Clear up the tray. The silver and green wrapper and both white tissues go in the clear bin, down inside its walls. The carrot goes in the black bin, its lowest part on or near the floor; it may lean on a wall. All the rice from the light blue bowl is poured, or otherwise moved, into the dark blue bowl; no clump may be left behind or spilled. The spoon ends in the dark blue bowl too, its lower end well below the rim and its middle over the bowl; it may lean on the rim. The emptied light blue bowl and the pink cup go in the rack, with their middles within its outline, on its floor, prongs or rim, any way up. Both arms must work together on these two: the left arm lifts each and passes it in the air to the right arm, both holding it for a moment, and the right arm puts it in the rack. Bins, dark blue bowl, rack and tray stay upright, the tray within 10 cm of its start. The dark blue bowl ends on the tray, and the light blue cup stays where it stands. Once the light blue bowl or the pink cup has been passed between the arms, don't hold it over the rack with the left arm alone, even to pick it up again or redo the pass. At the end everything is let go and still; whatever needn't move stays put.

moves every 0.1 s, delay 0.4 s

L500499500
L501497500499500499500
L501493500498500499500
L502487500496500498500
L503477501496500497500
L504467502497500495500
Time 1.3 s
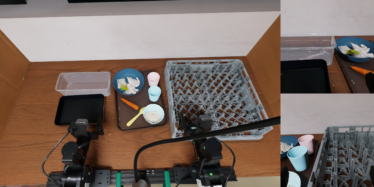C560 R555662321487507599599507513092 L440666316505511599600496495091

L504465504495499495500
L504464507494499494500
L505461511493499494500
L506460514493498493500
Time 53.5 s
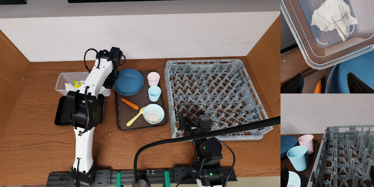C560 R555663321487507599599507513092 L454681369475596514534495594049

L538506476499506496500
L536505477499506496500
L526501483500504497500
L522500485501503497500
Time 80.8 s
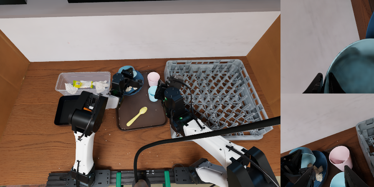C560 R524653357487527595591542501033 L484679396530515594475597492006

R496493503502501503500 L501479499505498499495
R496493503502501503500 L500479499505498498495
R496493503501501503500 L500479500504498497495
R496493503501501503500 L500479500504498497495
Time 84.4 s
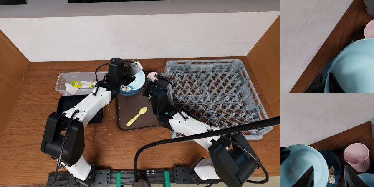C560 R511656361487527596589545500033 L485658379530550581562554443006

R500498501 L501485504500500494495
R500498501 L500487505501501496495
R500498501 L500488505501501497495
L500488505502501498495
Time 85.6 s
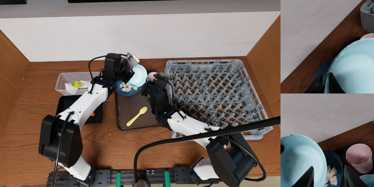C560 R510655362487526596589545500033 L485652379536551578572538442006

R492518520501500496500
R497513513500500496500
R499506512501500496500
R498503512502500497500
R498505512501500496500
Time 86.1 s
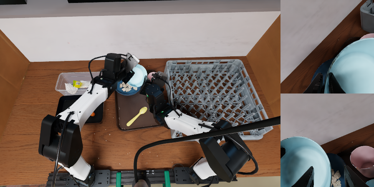C560 R507657365487523596588547501033 L485652379536551578572538442006

R499507510501500496500
R500505509501500497500
R501505509501500497500
R502505509501500497500
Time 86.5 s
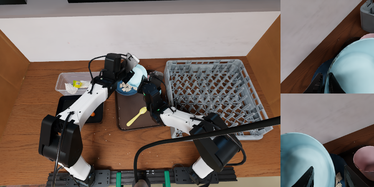C560 R504660369487522597589546502033 L485652379536551578572538442006

R502505509501501496500
R503504508500501496500
R505502506500501497500
R506501504
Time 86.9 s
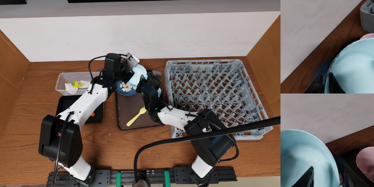C560 R503662371486520597589545503033 L485652379536551578572538442006

R506501503
R506501503
R506501503
R506501503
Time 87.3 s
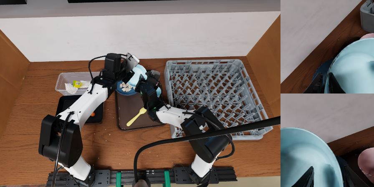C560 R502663373486520597590544503033 L485652379536551578572538442006

R504501502
hold
hold
hold
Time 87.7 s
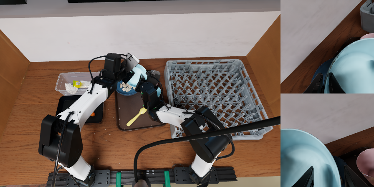C560 R503663373487520597590543503033 L485652379536551578572538442006

R500500500500500500468
R500500500500500500468
R499500500500499500490
R497501498500499500494
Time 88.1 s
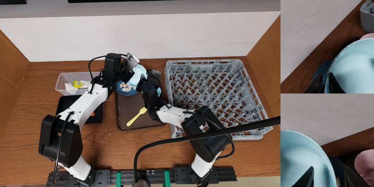C560 R503663373488520597591542503033 L485652379536551578572538442006

R498501499500499500494
R498501499500499500494
R498501499
R498501499
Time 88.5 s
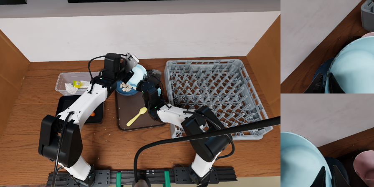C560 R504663374488520597591542502007 L484653379535551578572539442006

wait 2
L501500501499500499529
L501500501499500499529
L500500501499500499520
L500503500
L501504499
L501504499
L499492490
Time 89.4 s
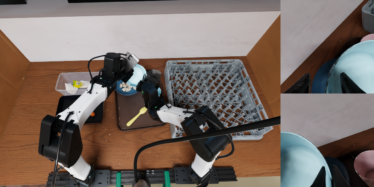C560 R503663374488520597591542503007 L484652379535550579573538443034

L497479481
L496465476
R515503500495499499494 L498461482505501498500
R530505501491498497494 L501469490506501498500
R542504501489497497494 L502486495
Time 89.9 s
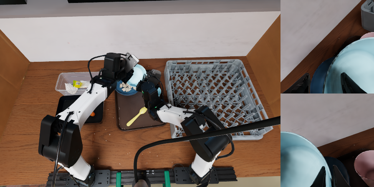C560 R503663374488520597591542503007 L484653378535553577572537442034

R545492501492497498494 L508503501498498498500
R541489500493495499494 L514511506494496497500
R538493499492494498494 L518519510491494496500
R538496498491493497494 L518528513488493496500
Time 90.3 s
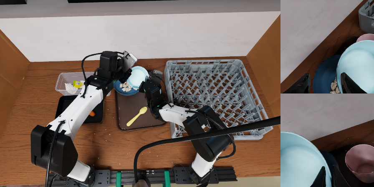C560 R509669374488529595592538500007 L483645374535551578573538443034

R538496499491493497494 L517530514488491496500
R536491501492492498494 L516527514489491495500
R535486503493492498494 L517526513489491495500
R535479506495492498494 L516527513488491495500
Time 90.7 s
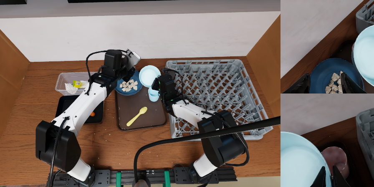C560 R525670376489542590594535496007 L487647376536554576575532442034

R535477507496492498494 L517527514489491495500
R536478507496492497494 L517527514489491495500
R536482507496492497494 L517528513489491495500
R536487507495492496494 L517528513488491496500
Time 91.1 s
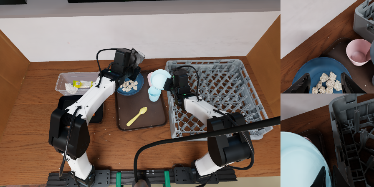C560 R540677375488558581595529493007 L493655381534561572581520445034

R537494507493492496494 L517528512488491496500
R537499506491492496494 L518528513489491495500
R534498506493492496494 L516526511490491496500
R524494507496493497494 L512522508492493497500
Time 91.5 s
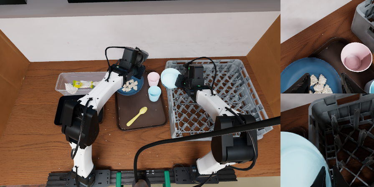C560 R554674376487566574596526494007 L498663386532567567586509450034

R515499506498494498494 L510519506493494498500
R510504505499495499494 L509517506494495498500
R509509503498496499494 L509517506495496498500
R509508502 L509518503495497499500
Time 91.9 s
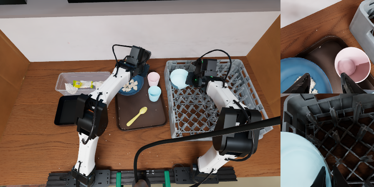C560 R567676377487575565598521495007 L504670390531573561590499456034

R508504503 L508518501495497500500
R507501503500499500494 L508516501495498500500
R507502503 L507515501496498500500
R507503504500499500494 L506515501496498500500
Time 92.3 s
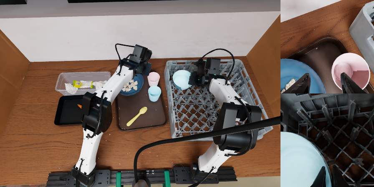C560 R571680378486577562598519498007 L506673393530575559592494461034

R507502504 L505516500496498501500
R508503503 L505514500496499501500
R507502503 L504513499497500501500
R507503502 L503511499
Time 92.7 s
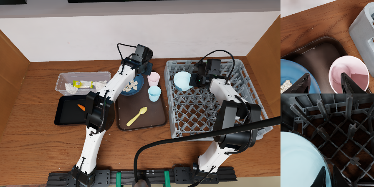C560 R572682378485578561598519499007 L507675395530576558593491464034

R507502502 L503510498
R507502502 L503510498
R507502502 L502511497
R507502502 L502511497
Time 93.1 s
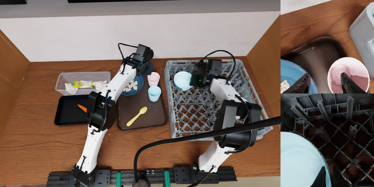C560 R572682378484578561598520500007 L508676395530577556593489466034

R506502501 L501507497
R505502500 L500505498
R504502500 L499504499
R504502499 L499504499
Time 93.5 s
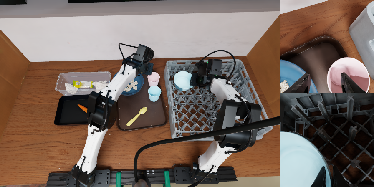C560 R572682379483577561598521500007 L509677395530577556593489466034

R504502499 L499503499
R503502499 L499503499
R502502499 L499503499
R502502499 L499503499
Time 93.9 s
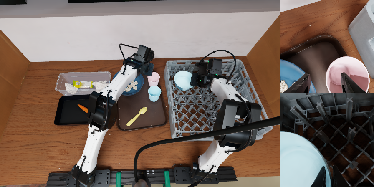C560 R573682379483577561598521501007 L509678395529578555593489465034

R501502499 L499503499
R501502499 L499503499
R501502499 L499502499
R501502499
R501502499
R501502499 L500498501
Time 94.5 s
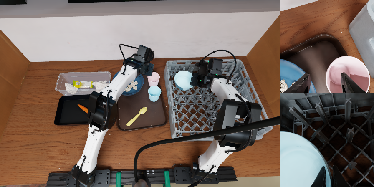C560 R573682379484577561598520500007 L509678395529578555593489465034

R501502499 L500498501
R501502499 L500498501
R501502499 L500498501
R501502499499500499520 L505512503501504500500
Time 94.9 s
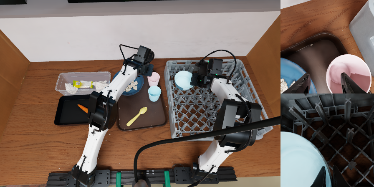C560 R573682379484577561598520500007 L509679394529579555593490465034

R501502499499500499520 L509526505501509500500
R498499499500499501514 L508529503500509500500
R493481500502498504500 L508537501497511501500
R491470499502498504500 L508533502498512500500
R492461501504498504500 L509527505500512499500
R493459506507498503500 L508514505502509499500
R494457506508498503500 L504501506502506498500
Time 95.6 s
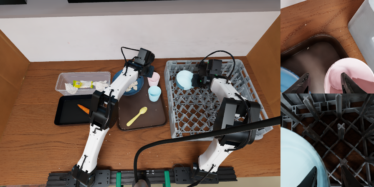C560 R576686378489580559599515498026 L511685396532578554591490460034

R494457505508498503500 L502493506503504498500
R494457505509498503500 L501491507503502498500
R493458505509498503500 L501492507503502498500
R492460504509498503500 L500492507502501498500
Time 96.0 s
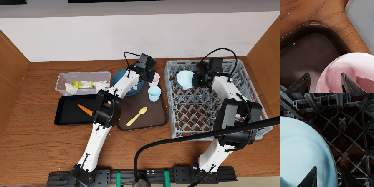C560 R576683376488583555599516497026 L513696395536580548587490452034

R492461504508498503500 L500492507502501498500
R492462504508498503500 L500493506
R492461504508498503500 L499496504
R492464504508498503500 L500498502
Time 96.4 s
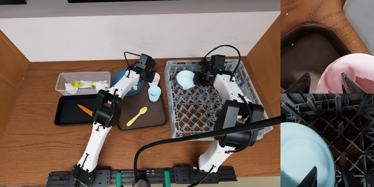C560 R576679376489583555599516497026 L514696395537580548586490451034

R492467505508498503500
R492469505508498503500
R492471504508498503500
R492471504508498503500
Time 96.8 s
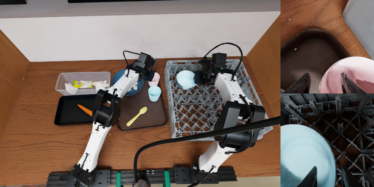C560 R576676376489583555599516497026 L514694397538579549586489450034

R492472503508498503500
R493475503507498503500
R495484503504498502500
R497494502
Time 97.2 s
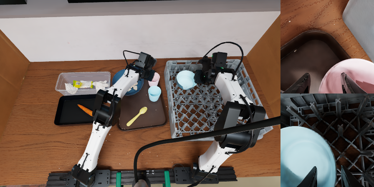C560 R576675376489582556599516497026 L514694397538578549586489450034

R498501500
R499503499
R500503499
R500503499
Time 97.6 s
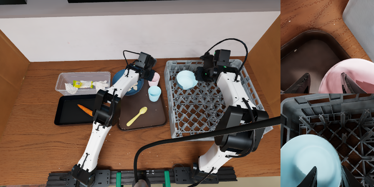C560 R575668377486578561598517500026 L514694397538578549586489450034

R500503500
R500502500
R500502500
R500502500
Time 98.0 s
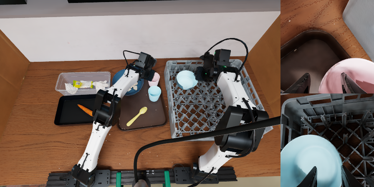C560 R574668377485578561598518500026 L514694397538578549586489450034

R500502501
R500502501
L500501500500500500491
R500502500 L500500500500500500491
L500500500500500500482
L500500500500500500483
L500500500500500500488
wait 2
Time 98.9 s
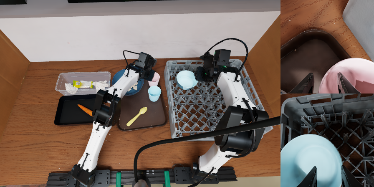C560 R574668377485578560598518500026 L514694397538578549586489450023

hold
hold
hold
hold
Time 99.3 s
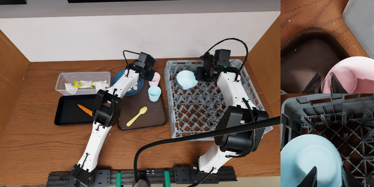C560 R574668377485578560598518500026 L514694397538578549586489450010

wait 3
R488500497504494499540 L500492500500500500491
R475498493508488498540 L500483500500500500491
R464497487511483498540 L500475500501500500491
R455489484513478497527 L501470502
R453484484515476497514 L500466501503501497491
R453486483515476496500 L500462501504501495492
R453489482514476496500 L498456498504502492492
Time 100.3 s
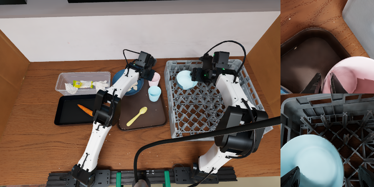C560 R573670377484576563598517504071 L514692396538580547586489450010

R452490482513475496500 L498444497505502490492
R453490482514475496500 L497434493506502488492
R453490481514475496500 L497429491507503487492
R453490480514476496500 L493435484507503486492
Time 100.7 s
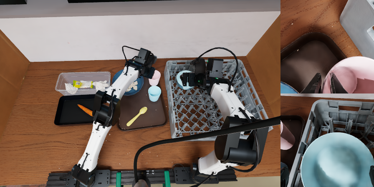C560 R561667373473567569596512525091 L514688396539579547586488450010

R454490480515476496500 L490444479505503485492
R454490480515476496500 L485454472503504484492
R455491479514476496500 L483460469502504483492
R454491479514476496500 L481467464501504484492
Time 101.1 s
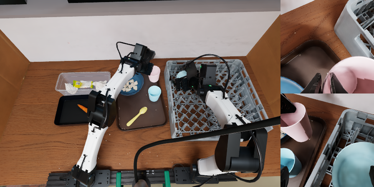C560 R548665370460559570588504547091 L512675396546573550583483447010

R455491479515476496500 L481472462500505485492
R468493482511482497500 L489476470500504489492
R471494482510483497500 L491479472500504489492
R472493483510484498500 L491481473501504489492
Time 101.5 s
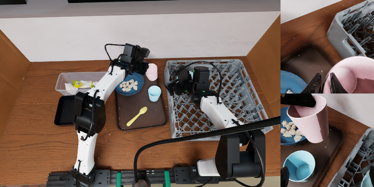C560 R535664366447550568576494564091 L507666389557564552579475444010

R470492482511483498500 L488482472501503490492
R478494484508487498500 L491480479501502492492
R481495485507489498500 L494480481502503493492
R483495486507490499500 L495481482502503493492
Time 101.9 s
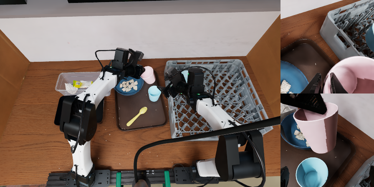C560 R526662363437545563565485575091 L502664382564558550575467442010

R482495486506490499500 L493483482502502493492
R484496486505490499500 L494483483502502493492
R484496487506491499500 L494482483502502494492
R485496488506491499500 L495483483502502494492
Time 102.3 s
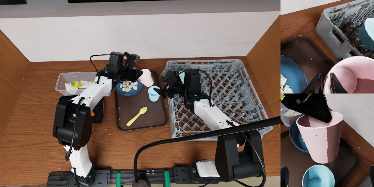C560 R520661361432542560556479580091 L499664377568554549572462441010

R485497487505491499500 L495483484502502494492
R487499488504492499500 L496483485502501495492
R490499489503493500500 L497484487502501496492
R492499490503494500500 L499484490502501496492
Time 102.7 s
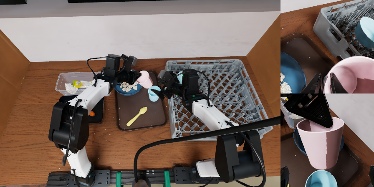C560 R517660359428540557552475582091 L497663374571551548569460440010

R493500491502495500500 L499484491502501497492
R494500491502496500500 L498485491502501497492
R494500491502496500500 L498485492502501497492
R495500492501497500500 L499487494502501498492
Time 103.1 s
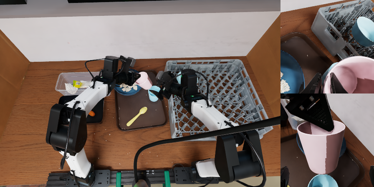C560 R515660358426539555548472583091 L496663373572549548568458440010

R497497495 L500492496
R499496497 L500499497
R500497498 L500502499
hold
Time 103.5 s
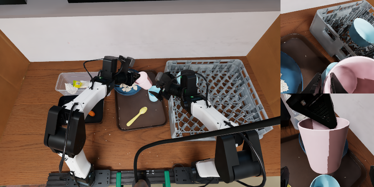C560 R514661357425539554546472584091 L496660371574548548567458439010

hold
hold
hold
R491505507
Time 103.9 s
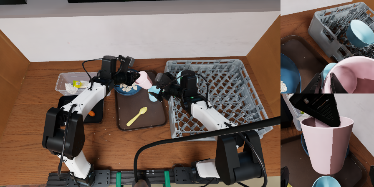C560 R513660356424538553545471585091 L496659370574547548566458438010

R484509512
R481514516
R490515516497503499500
R493509518498504499500
R493503519500503499500
R491504519499503500500
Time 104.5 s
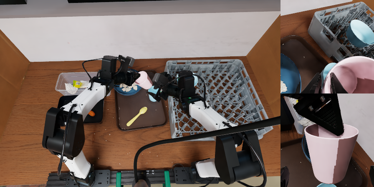C560 R509660356423536552542469585091 L496659370574547548566458438010

R492505518499503500500
R494504517499503500500
R494503517499504500500
R494503516499504500500
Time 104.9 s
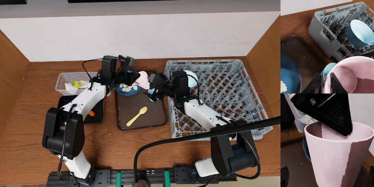C560 R506663358423538551542469586091 L496659370574547548566458438010

R494504516499503500500
R497503515499503500500
R499502514499503500500
R499500512500503500500
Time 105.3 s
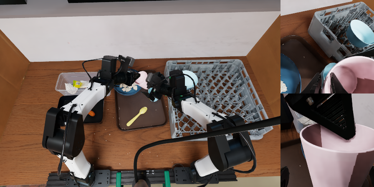C560 R503665360423539551542469586091 L496659370574547548566458438010

R499500511499503501500
R499501511499503501500
R500501511499503501500
R500502508
